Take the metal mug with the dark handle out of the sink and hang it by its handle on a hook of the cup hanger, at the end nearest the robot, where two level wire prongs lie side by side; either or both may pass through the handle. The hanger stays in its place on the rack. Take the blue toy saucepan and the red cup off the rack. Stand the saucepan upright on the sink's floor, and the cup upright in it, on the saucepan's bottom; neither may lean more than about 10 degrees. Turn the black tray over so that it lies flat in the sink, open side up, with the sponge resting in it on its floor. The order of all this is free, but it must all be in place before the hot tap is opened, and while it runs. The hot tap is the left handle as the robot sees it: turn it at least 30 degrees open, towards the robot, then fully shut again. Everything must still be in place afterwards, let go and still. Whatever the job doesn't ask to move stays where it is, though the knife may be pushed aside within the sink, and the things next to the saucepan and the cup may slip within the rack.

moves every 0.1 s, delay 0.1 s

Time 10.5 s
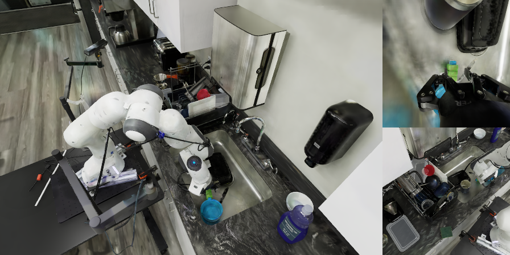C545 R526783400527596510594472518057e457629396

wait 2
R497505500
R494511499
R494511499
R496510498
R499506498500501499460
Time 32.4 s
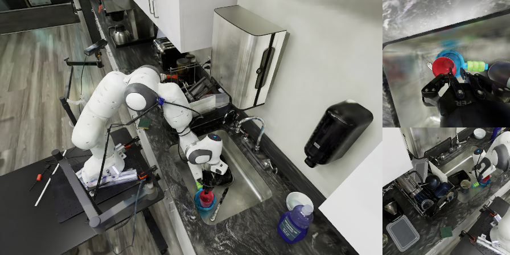C545 R518773397491596473473523593030e454618419

R498498501
R498498501
R498498501
R498498501
R498498501
R498498500
R498498500
R498498500
R498498501
R498498501
R498498501
R498498501
R498498501
R498498501
R498498501
R498499501
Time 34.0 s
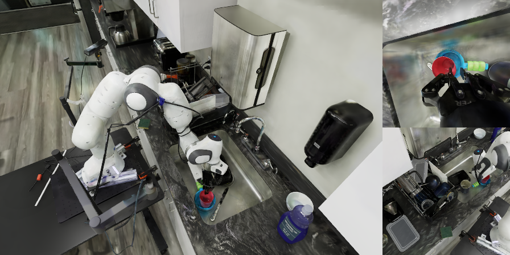C545 R518773397492596473473524593030e454618419

hold
hold
hold
hold
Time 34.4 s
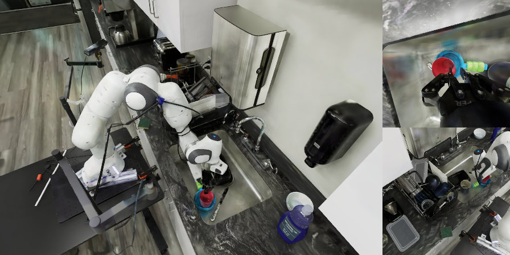C545 R517773397491596473473523593030e453617419

hold
R502486504
R503472508
R503461515501510498500
R501454523502519497500
R499458529503530495500
R497464532504537494500
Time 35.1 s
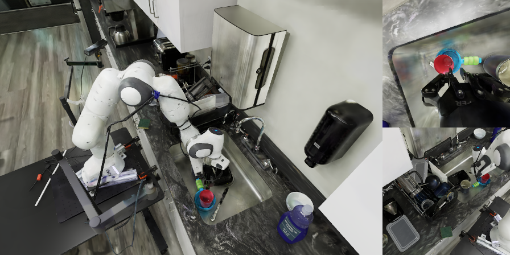C545 R520763400492596475484524596030e449612420

R496472532504541493500
R496476531504542492500
R497481530504542493500
R497483529503542493500
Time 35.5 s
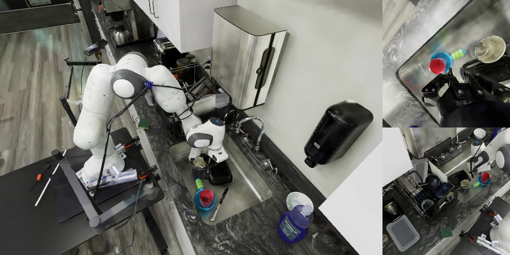C545 R520754410492598482526520594030e443606423

R498488529503541494500
R499491529503541495500
R500497530503540496500
R502501531504540496500
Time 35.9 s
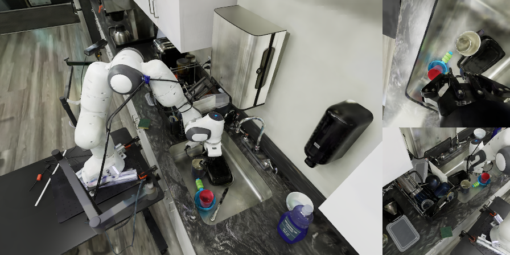C545 R519751420493599488564514575030e440603426

R503507532504540497505
R504512533504540497505
R506516532503539497506
R508520531503538497500
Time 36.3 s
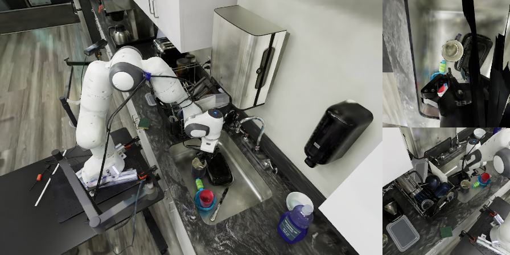C545 R519751430492600496590509543035e440603429

R508522526502532497500
R509521522502527498500
R509517512501517498500
R509512505501510499500
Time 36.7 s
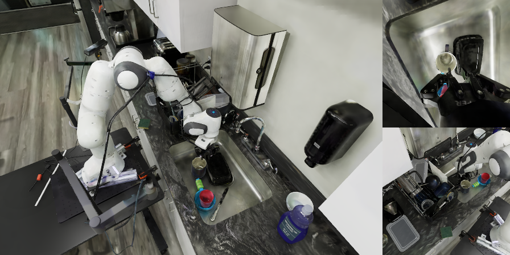C545 R519755439494600500599506512037e441605433

R509509500500505499500
R509507499
R509507499
R509507501
